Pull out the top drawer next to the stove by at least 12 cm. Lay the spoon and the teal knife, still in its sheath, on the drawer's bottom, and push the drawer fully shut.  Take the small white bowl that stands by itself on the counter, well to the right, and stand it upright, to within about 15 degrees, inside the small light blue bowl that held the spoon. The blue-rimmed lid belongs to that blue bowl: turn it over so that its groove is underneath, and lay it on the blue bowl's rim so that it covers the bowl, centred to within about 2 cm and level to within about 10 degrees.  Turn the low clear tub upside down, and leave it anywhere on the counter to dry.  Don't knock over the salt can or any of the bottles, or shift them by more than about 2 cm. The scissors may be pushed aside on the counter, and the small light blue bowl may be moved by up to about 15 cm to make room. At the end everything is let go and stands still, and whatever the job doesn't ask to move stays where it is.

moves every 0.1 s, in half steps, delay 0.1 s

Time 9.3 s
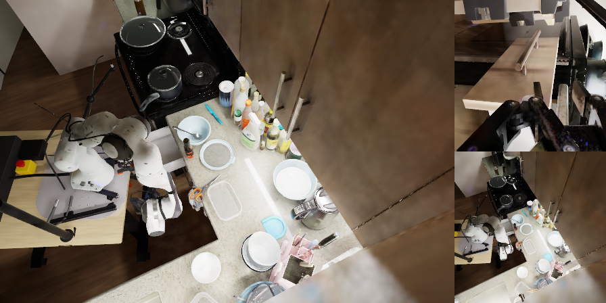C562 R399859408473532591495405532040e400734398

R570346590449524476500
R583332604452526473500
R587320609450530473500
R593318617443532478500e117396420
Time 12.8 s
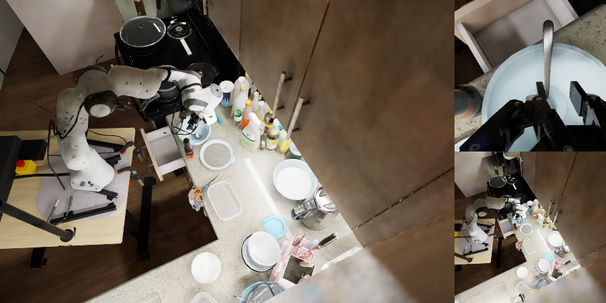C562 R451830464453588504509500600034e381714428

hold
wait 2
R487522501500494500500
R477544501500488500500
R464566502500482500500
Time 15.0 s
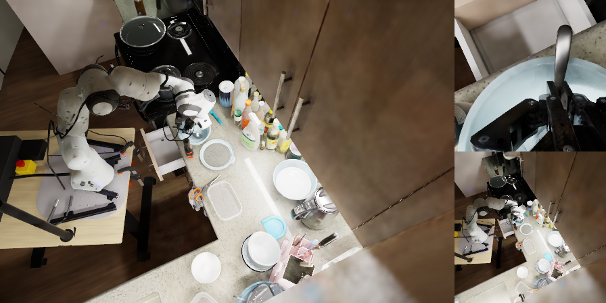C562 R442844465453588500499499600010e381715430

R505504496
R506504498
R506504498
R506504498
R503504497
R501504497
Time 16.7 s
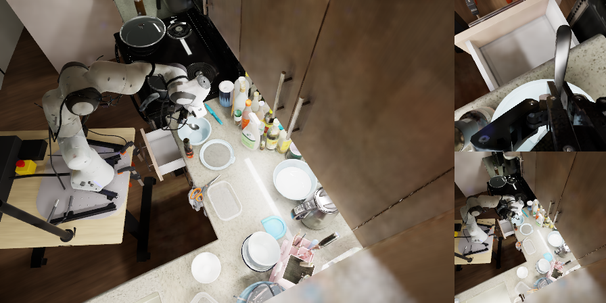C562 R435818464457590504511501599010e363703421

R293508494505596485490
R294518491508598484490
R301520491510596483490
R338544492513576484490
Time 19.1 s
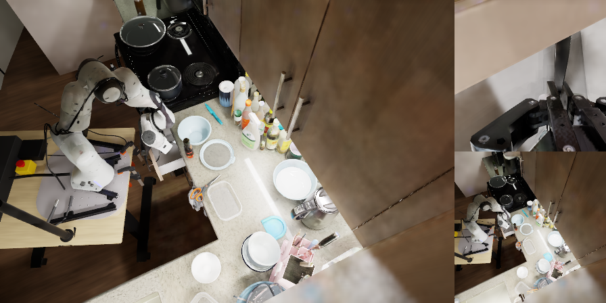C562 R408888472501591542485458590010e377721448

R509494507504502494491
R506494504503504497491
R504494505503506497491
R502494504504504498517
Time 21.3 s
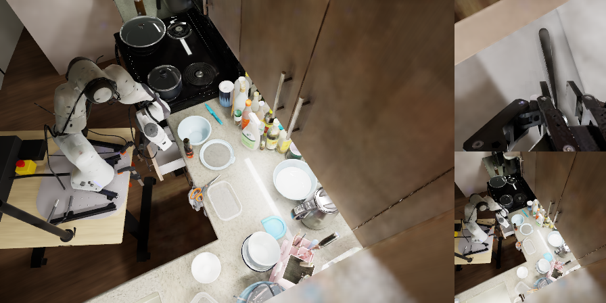C562 R408875469493593535505465594026e370712439

R487356495483524522500
R490328502479524522500e366412357
R490300508477526523500e349418336
R490284513475528523500e346430335
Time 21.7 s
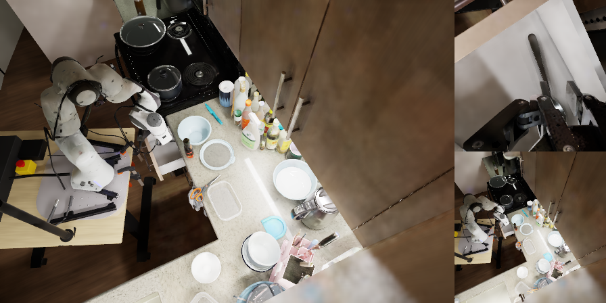C562 R408861470486595528515474595026e359703428

R496274510473530522500e351446346
R530298514472536516500e391464390
R567328520471542508500e434482437
R616384534473548498508
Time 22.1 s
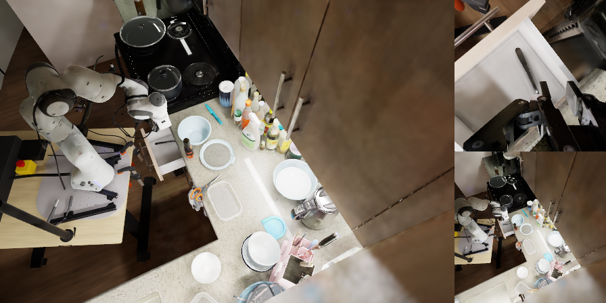C562 R410835474479596521529486595026e347697415

R650440547474552494508
R671482560473552492510
R684504570471552493505
R691512578471552493510
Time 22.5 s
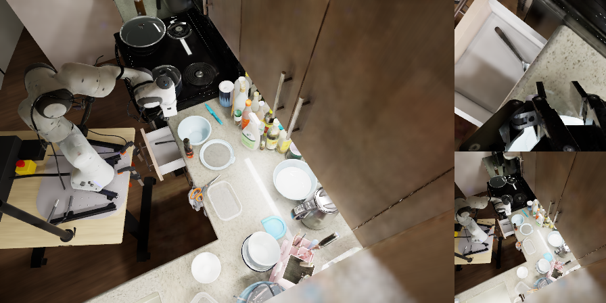C562 R430825480488598517552491585039e351699418

R696512580472554490505
R697510582472552490508
R696506580474552489500
R686524571476544490505
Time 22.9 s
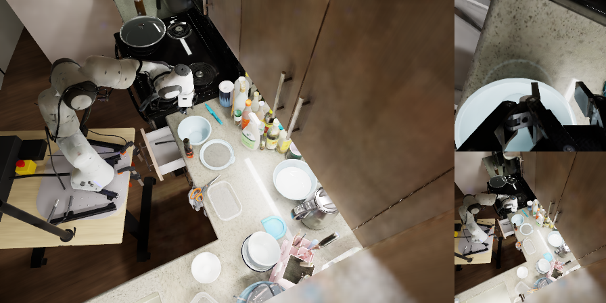C562 R456827490496600508571497570048e366707431

R675542565479536491500
R655574554484524494500
R641598547488514497500
R602576535490508498500
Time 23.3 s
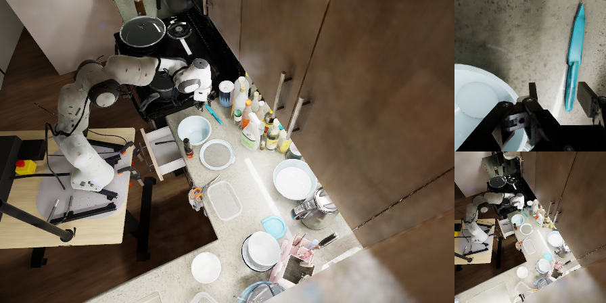C562 R477835497499600503580499561050e380720441

R569546525493506499500
R541510520495506498500
R524484516497506499500
R516474513499506498500
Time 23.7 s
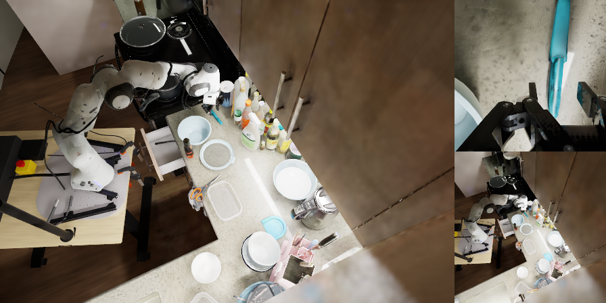C562 R484844499499600501580500561050e387729446

R513476510497506499500
R509486507
R505494502
hold
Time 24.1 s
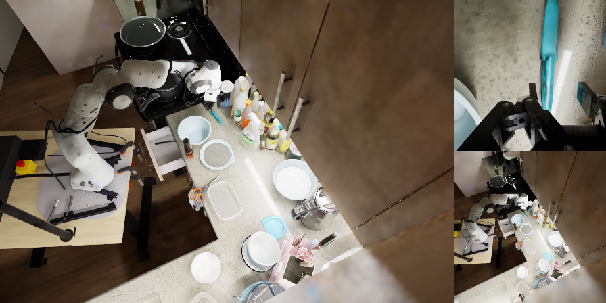C562 R485840500500600500581500558050e387730447

R500508500
R498508501
R500506500
hold
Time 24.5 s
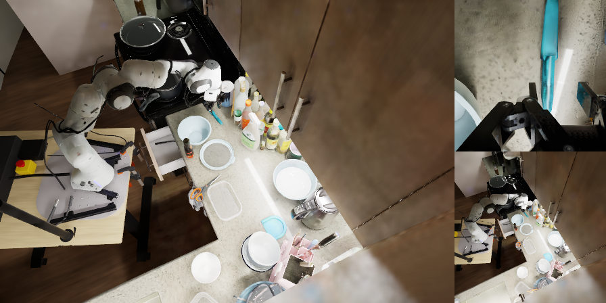C562 R485841500499600499581501558050e388730447

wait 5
R497524503
R495548504502502499500
R496572506
R494588507
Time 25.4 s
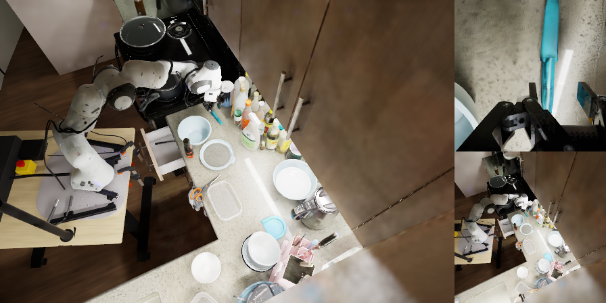C562 R485845501500600499581501558050e389732447

R495578504
R495560504
R497536503
R499520503
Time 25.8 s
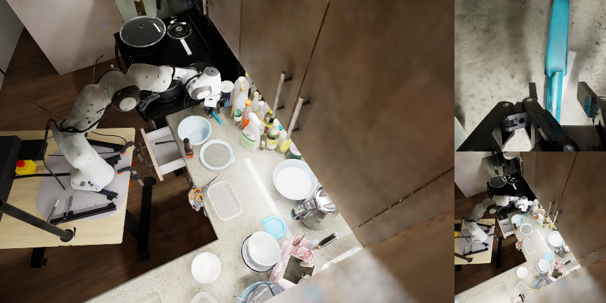C562 R484856501500600499581501558050e391736449

R500510504
R500504504
R500502504504504498489
R500502504504504498489
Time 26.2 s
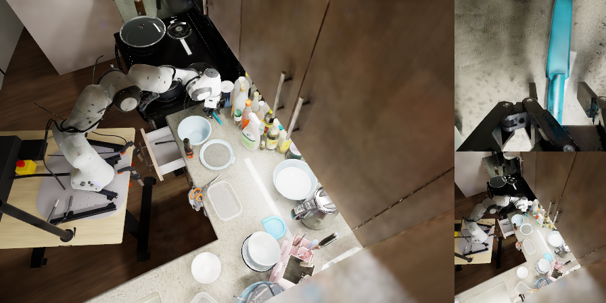C562 R485857501500600499581501558047e391737449

R499502503504504498482
R497502503504502500491
R496504502503502501480
R494504502503502501487
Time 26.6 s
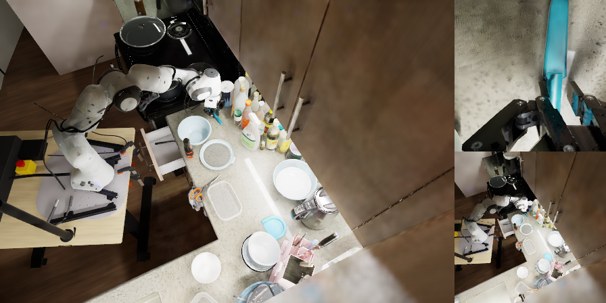C562 R485856501501600499582500558026e391737449

R496502500503502501474
R496502500503500501481
R495502498500500500481
R495502498500498500481
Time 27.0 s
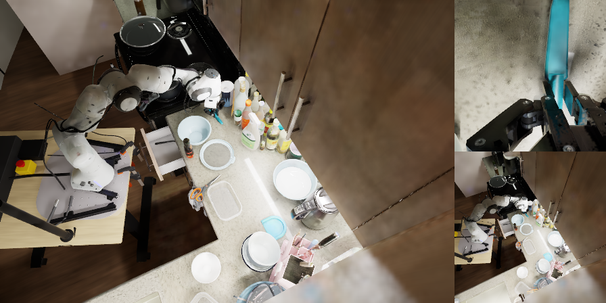C562 R485857501500600500582499557019e391736449

R495502498
R495502498
R495502498
R495502498
R495502498
R495502498
R490458496
R486414493
R481370491
R475336487
R463326479
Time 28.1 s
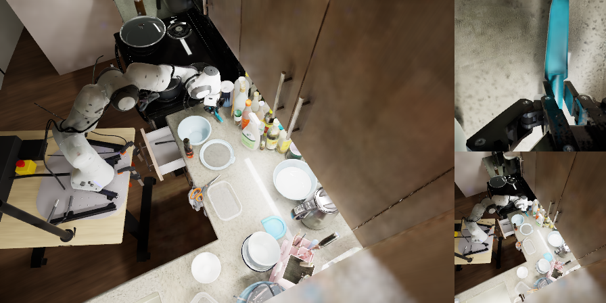C562 R485846502501600502582498557019e388732447

R456330473
R409374449499492507490
R368416428501488508490
R325458404505482511490
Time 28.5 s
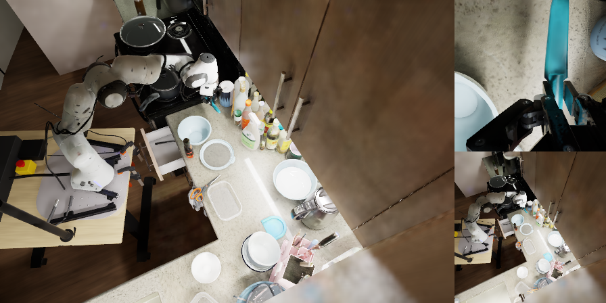C562 R478826500500600504582498557019e379719441

R296478393509478511490
R281484392514478512490
R274482391516478513490
R273478394517476510490
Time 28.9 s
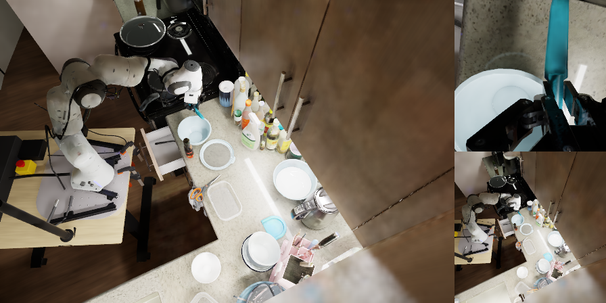C562 R451827486491599507577502564019e364706429

R276476397519476509490
R281476397520476507490
R284478400520478507490
R308492409521478504490
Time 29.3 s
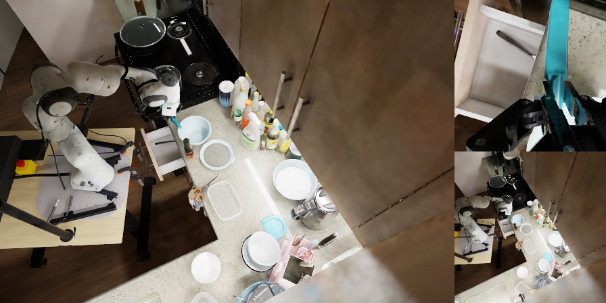C562 R420827472483598513570503571019e346697413

R331506417522480500490
R390546440524482490490
R438580461523484484490
R478610479522484480490e548500526
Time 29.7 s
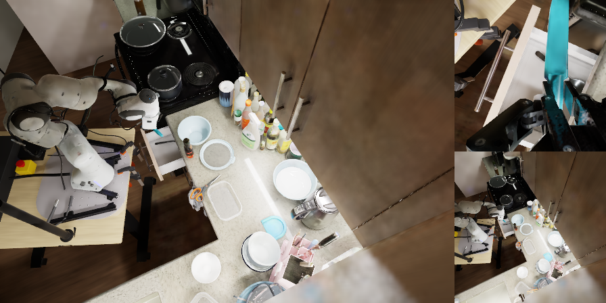C562 R400833461483596522565494576019e334696402

R498630490519484479490e600502577
R513642495515484479490
R523654493512482477490
R539650494509484475490e644550704
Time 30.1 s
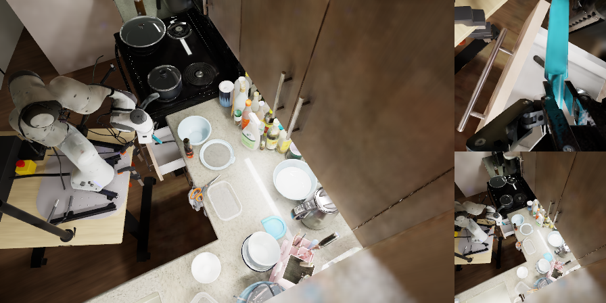C562 R397849460490594533561479576019e342697409

R555650501508486473490e640570710
R577638509509490470490e632580694
R593628515508496468490e625588678
R603620522508498468490e613592656
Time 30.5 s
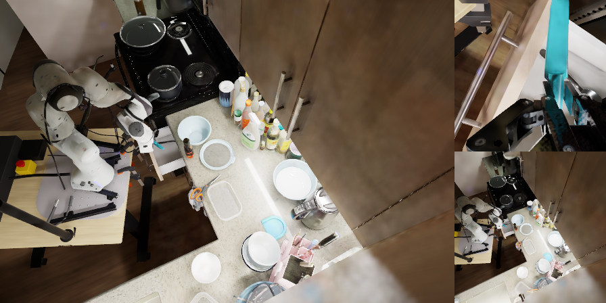C562 R399863458498593537558470576019e355702427

R609608526507498471490e602594633
R606592520503486471490
R599578515499472468490
R587566507495456463490
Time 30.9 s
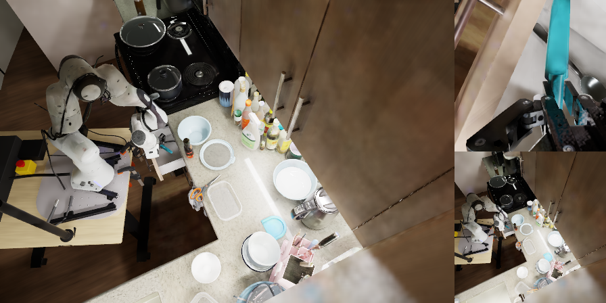C562 R409877459509592539553462576019e366712442

R580556505492444460490
R575550503489434459490
R571548505487430458490
R558534510491448469490
